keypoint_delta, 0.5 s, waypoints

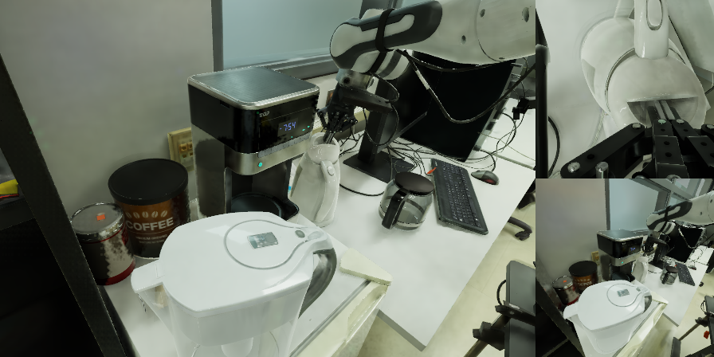R 203 378 793, -20 98 0, -97 -20 -15, 0. Camera 660, 4 56 83, 100 -7 0

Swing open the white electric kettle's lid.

R487533527507501491507503491
